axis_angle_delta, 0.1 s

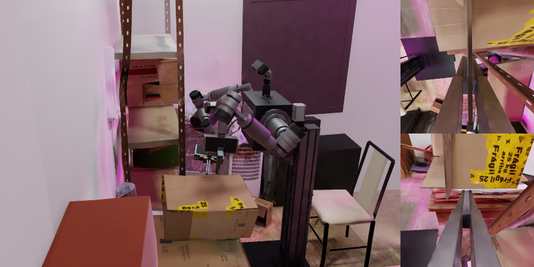R 299 31 174, 19 90 -38, 98 -14 17, 0. L 267 178 252, 10 6 -99, 99 -7 9, 3. Camera 527 1773 1033, -10 -93 -34, -99 11 0

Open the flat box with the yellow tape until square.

right position: -0.5 -0.6 0.5; rotation: 0.49 0.86 -0.12 4.0
left position: -0.1 -1.4 0.0; rotation: 0.99 -0.12 0.09 4.4; gripper: 0.0
